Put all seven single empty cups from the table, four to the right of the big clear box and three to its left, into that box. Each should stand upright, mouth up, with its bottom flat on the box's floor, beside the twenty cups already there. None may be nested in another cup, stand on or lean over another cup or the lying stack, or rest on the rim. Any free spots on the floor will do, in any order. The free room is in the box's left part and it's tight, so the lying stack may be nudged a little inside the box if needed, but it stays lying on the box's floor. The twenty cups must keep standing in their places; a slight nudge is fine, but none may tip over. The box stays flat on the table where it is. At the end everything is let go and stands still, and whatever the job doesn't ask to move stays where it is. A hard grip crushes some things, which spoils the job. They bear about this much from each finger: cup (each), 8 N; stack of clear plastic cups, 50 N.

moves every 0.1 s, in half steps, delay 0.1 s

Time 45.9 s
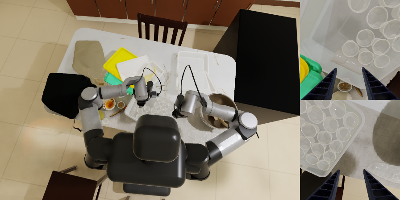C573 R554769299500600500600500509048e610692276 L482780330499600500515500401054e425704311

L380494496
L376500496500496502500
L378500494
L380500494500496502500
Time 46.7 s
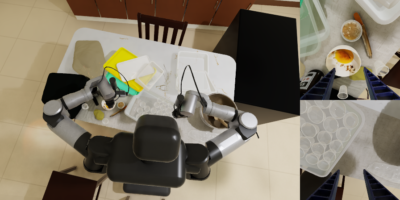C573 R554769299500600500600500509048e610692276 L431779329496600499520500402058e390691290

L375500498500494502500e459474439
L375500498500494502500
L373498498500494504500
L379500498500494502500
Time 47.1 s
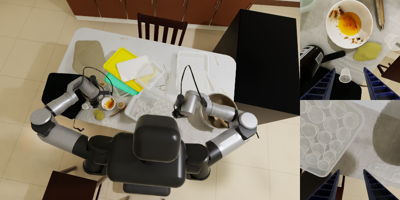C573 R554769299500600500600500509048e610692276 L406779329494600498522500402058e383685279

L383502499500492502500
L410518498500492504500
L436534497500494504500
L468538496
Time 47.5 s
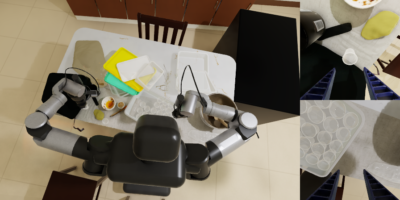C573 R554769299500600500600500509048e610692276 L386781329492600498526500403058e381682274

L484532496
L496518500
L498506500
hold
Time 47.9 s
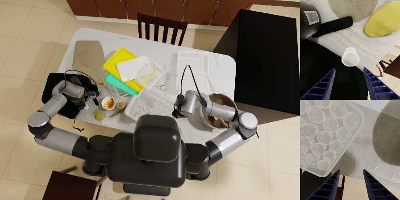C573 R554769299500600500600500509048e610692276 L382786328492600498527500404058e381685275

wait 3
L500516498
L498534496
L497544494498498500495
L494542495500498500495
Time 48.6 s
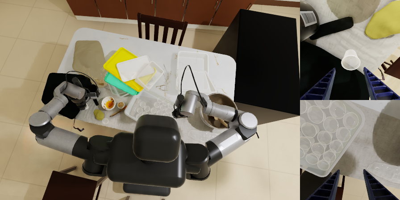C573 R554769299500600500600500509048e610692276 L382790328492600498526500404057e381687275

L496534498500500500495
L496530496498500500495
L498516500500500500495
L498506498500500500495
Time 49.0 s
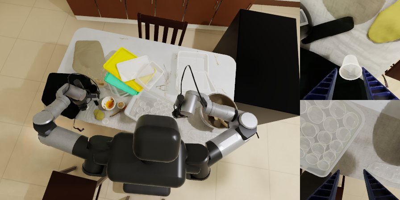C573 R554769299500600500600500509048e610692276 L382797328492600498527500404050e381691276

L498500498500500500495
L498500498500500500495
L498498500500500500495
L500498498500500500495
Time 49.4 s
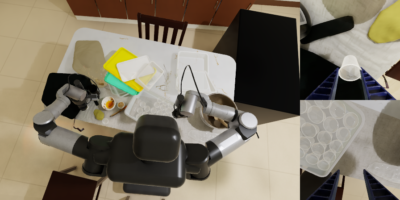C573 R554769299500600500600500509048e610692276 L382797328492600498527500404043e381691276

L500500498500500500495
hold
hold
hold
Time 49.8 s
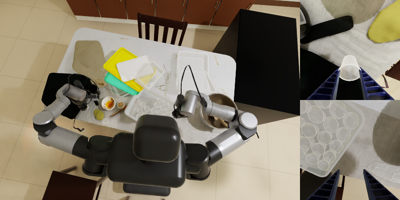C573 R554769299500600500600500509048e610692276 L382797328492600498526500404040e381691276

L502470502
L504442502
L507426509
L509428505
L506456505
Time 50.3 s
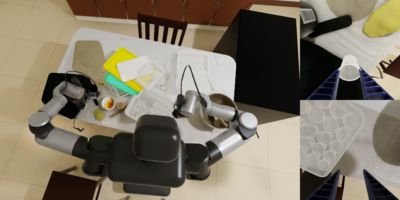C573 R554769299500600500600500509048e610692276 L382788327492600497527499404040e381686275

L504486504
hold
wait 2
L508480501500502500500
L514460502500506500500
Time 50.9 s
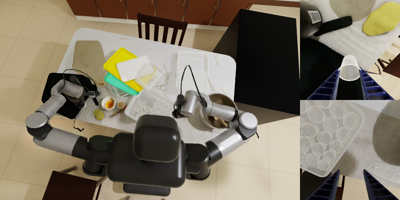C573 R554769299500600500600500509048e610692276 L383783328492600498527500404040e380683274

L550450506502514500500
L586454504500518500500
L617474501500522498500
L627492502502522498500
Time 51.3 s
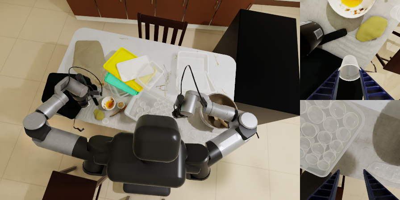C573 R554769299500600500600500509048e610692276 L395774328491600498518499402040e381681275

L633500497500522500500
L631498499500520500500
L633498501502522498500
L629498501502522498500e549562564
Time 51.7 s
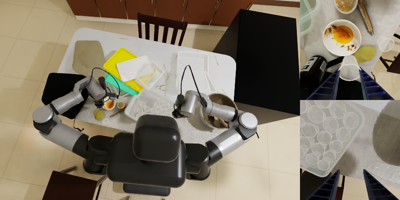C573 R554769299500600500600500509048e610692276 L418774327491600499506499400040e385687283

L631498497500520500500e562562570
L633498499500518498500
L629496501502520500500
L627498500502520500500
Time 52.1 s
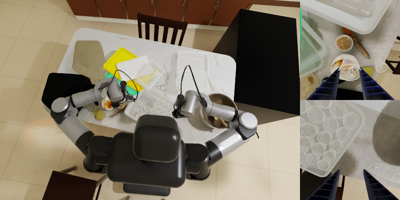C573 R554769299500600500600500509048e610692276 L445774327492600500492499400040e397698297

L627498498500520500500
L625498500500518500500e608494555
L627498500502518500500e613484547
L627498502502518500500
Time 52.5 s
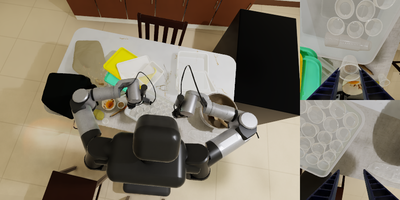C573 R554769299500600500600500509048e610692276 L472774326492600501478499402040e418703309

L625500516500520500500
L619498536500520500500
L602506560502516500500e612474505
L588514575502516500500e607474496
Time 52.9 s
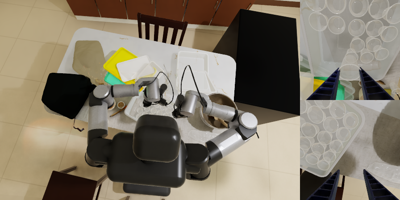C573 R554769299500600500600500509048e610692276 L498774328492600502463499407040e443702315

L551536560502512502500
L527556531502510502500
L505554513500508502500
L500540502
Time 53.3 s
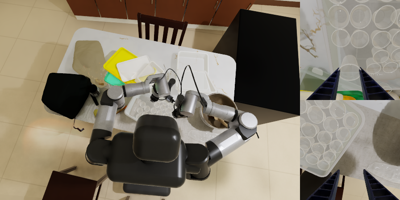C573 R554769299500600500600500509048e610692276 L511781339492600504453500412040e459701313

L498520502
L500506500
hold
hold
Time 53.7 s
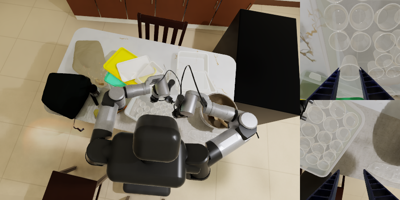C573 R554769299500600500600500509048e610692276 L511786339492600504451499413040e460704312

L502518500
L504534498
L500540496
L500536498
L498534500
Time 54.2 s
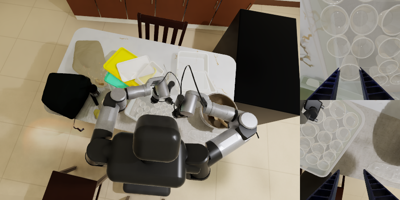C573 R554769299500600500600500509048e610692276 L512791339492600504451500413040e461707311

L498532500
L498518500500500500508
L500506500500502500508
L500500500500502500506
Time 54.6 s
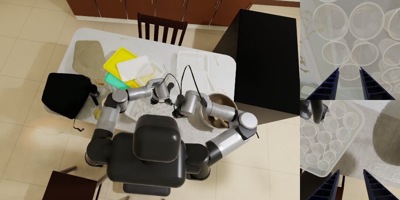C573 R554769299500600500600500509048e610692276 L512796339492600504451500413044e462709310

hold
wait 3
L498478502
L498456502
L502418502502494498500
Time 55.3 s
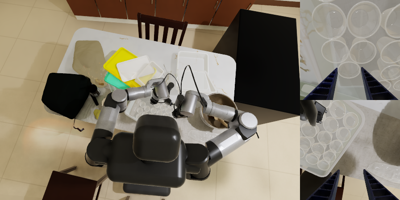C573 R554769299500600500600500509048e610692276 L511794339492600504451499413048e461707311

L504394498500488498500
L477402475500484496510
L445422449500480496510
L411464431498482496506
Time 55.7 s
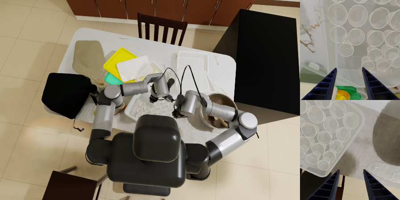C573 R554769299500600500600500509048e610692276 L509777337493600504459500409052e456700314

L400494424498484496500
L383510430498484498500e373490487
L380510440498484496500e372484475
L373512449498482498500
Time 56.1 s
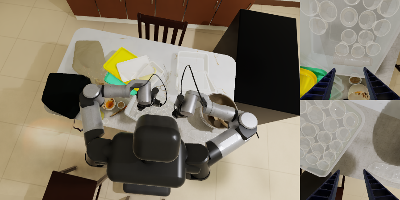C573 R554769299500600500600500509048e610692276 L485773323495600503474501403058e428697313

L375512449498482498500
L377510452498482498500
L377510452498482498500
L378510454498482496500
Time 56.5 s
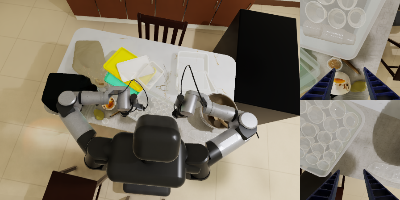C573 R554769299500600500600500509048e610692276 L459776313497600501488501401058e403692301

L376510454498482498500
L378510454500482498500
L382510454500482498500e439434384
L406526461498482500500e463456415
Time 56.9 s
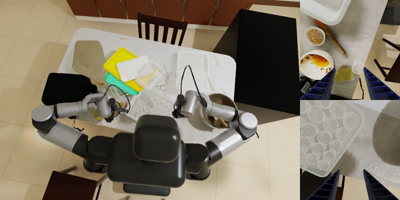C573 R554769299500600500600500509048e610692276 L434778304499600501501501400058e384682281

L433540472498484498500
L466540484498490498500
L481536492498492500500
L500520498
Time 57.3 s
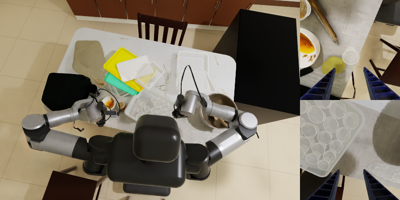C573 R554769299500600500600500509048e610692276 L422784300500600500510500401058e380677270

L498506500
hold
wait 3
L502518500
L500534498
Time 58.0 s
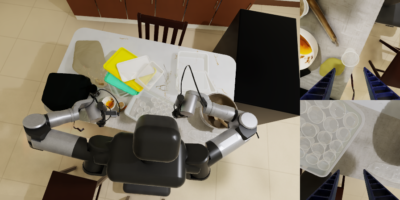C573 R554769299500600500600500509048e610692276 L422787300500600500511500401058e380679271

L499542494500500502495
L498542496500500502495
L500536496498500500495
L498530498498498500495
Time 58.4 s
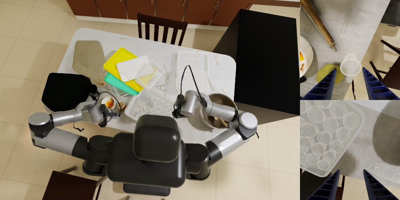C573 R554769299500600500600500509048e610692276 L422794300500600500511500401053e380684273

L498516498500498500495
L498506498500500500495
L498502498500500500495
L498500498500500500495
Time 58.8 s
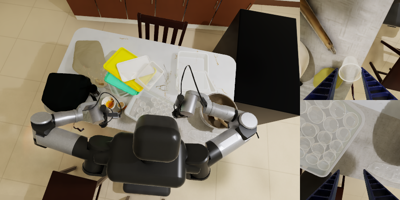C573 R554769299500600500600500509048e610692276 L422797300500600500511500401046e380687274

L498500500500500500495
L498500500500500500495
L498500500500500500495
hold
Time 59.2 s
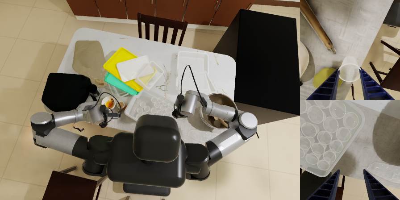C573 R554769299500600500600500509048e610692276 L422797300500600500511500401040e380687274

hold
hold
L500500500500500500508
L500472500
L500444500
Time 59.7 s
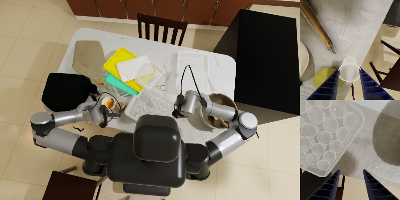C573 R554769299500600500600500509048e610692276 L422796299500600500512500401040e380685273

L503428506
L504428504
L504458504
L502486504
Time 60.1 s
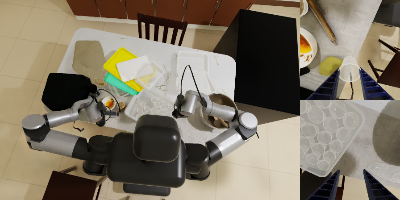C573 R554769299500600500600500509048e610692276 L422785299500600499512499401040e380677270

hold
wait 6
L504480502500496500500
L506462503500492500500
L538454520502486500500
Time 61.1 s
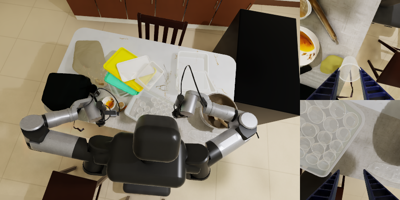C573 R554769299500600500600500509048e610692276 L422781299501600499513499401040e380676270

L569456532500482500500
L601474546502484498500
L609492553502482500500
L617500552502482500500
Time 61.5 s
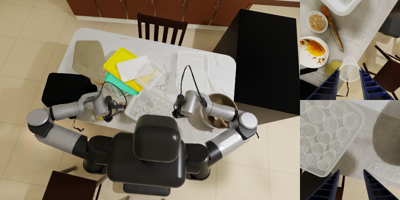C573 R554769299500600500600500509048e610692276 L437774305500600499527499404040e385683281

L615500553502482500500
L615500553500482498500e593566585
L613500553500480500500e600552574
L613498551502480500500
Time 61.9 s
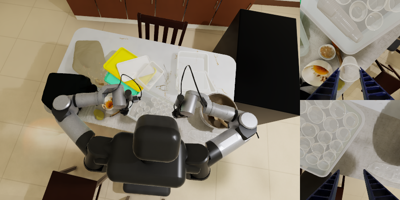C573 R554769299500600500600500509048e610692276 L461774315500600499540499408040e402697301

L611498551502480500500
L611500551500480500500
L611502553500480500500
L603512548500480500500
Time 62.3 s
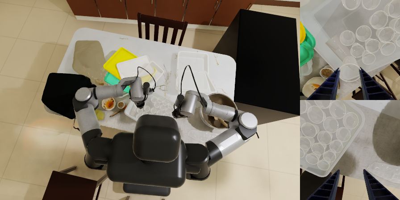C573 R554769299500600500600500509048e610692276 L482774324501600500551499414040e422702311

L593520545500478502500e605496516
L559542531500480502500e572504506
L528556517502484502500
L506554505500488502500
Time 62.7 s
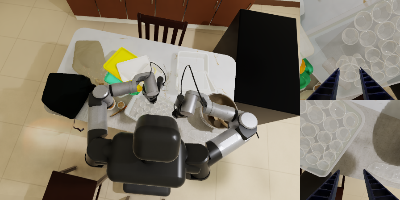C573 R554769299500600500600500509048e610692276 L501779333501600500563500422040e442703314

L502540498500494500500
L498520502
L498508498
hold
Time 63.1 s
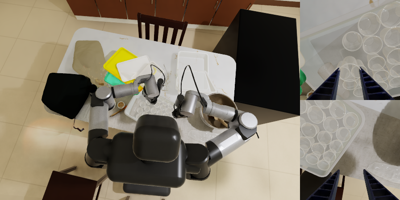C573 R554769299500600500600500509048e610692276 L502785333500600500566500425040e444706314

hold
L502516502
L502528502
L500534500
L500532502
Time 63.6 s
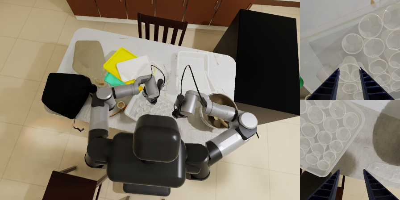C573 R554769299500600500600500509048e610692276 L502788334501600500566500425040e444708313

L500530500
L498528500
L498526498
L500522498
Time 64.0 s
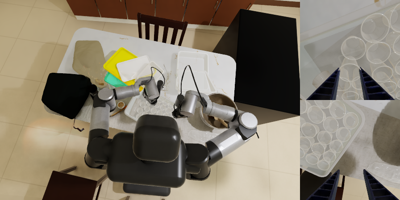C573 R554769299500600500600500509048e610692276 L502794334501600500566500425040e445710312

L500514498500500500514
L498506500500500500508
hold
hold
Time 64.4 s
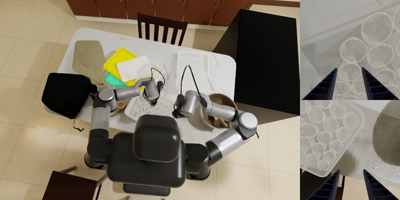C573 R554769299500600500600500509048e610692276 L502796334501600500566500425050e446712312

hold
hold
L500480500
L500458500
L502422502500506500500
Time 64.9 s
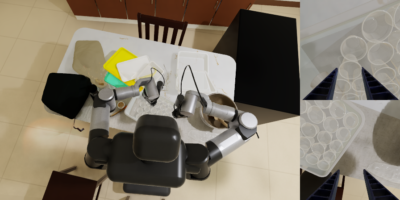C573 R554769299500600500600500509048e610692276 L502794333500600500566500425049e445710312

L500400500500514500500
L465404488502524498500
L429422474500532498500
L396454460500532500500
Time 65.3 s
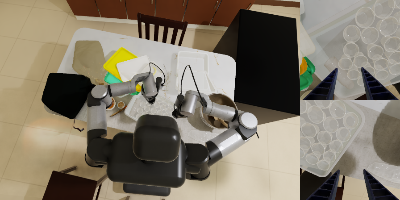C573 R554769299500600500600500509048e610692276 L496776332500600500556500417049e437702314

L389478451500528500500
L385488449500526502500
L393486451500526500500
L412488460498522500500
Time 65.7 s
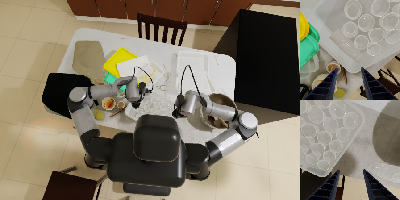C573 R554769299500600500600500509048e610692276 L473771323500600501539501408049e415697309

L427492466498518500500
L450494476500512498500
L466496484500508500500
L485498490
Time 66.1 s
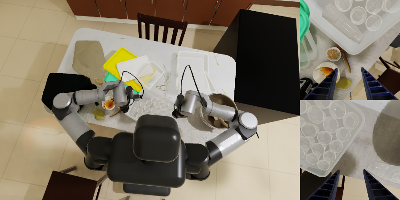C573 R554769299500600500600500509048e610692276 L459770318500600500528500404049e401692301

L496498496
hold
hold
hold
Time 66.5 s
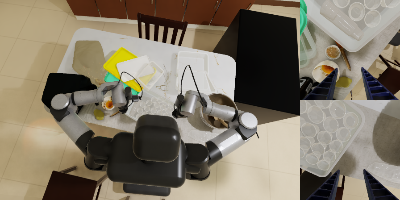C573 R554769299500600500600500509048e610692276 L458769317500600500526500404048e400692300

hold
hold
hold
hold
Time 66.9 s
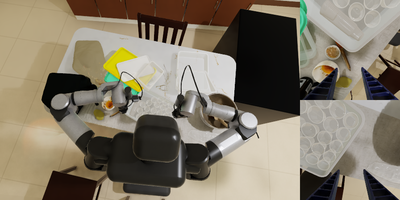C573 R554769299500600500600500509048e610692276 L458769317500600500526500404048e400692300

hold
hold
hold
hold
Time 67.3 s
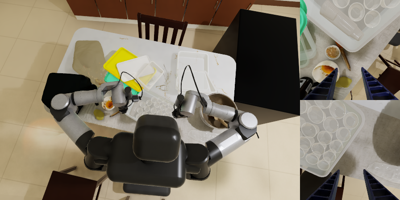C573 R554769299500600500600500509048e610692276 L458769317500600500526500404048e400692300

hold
hold
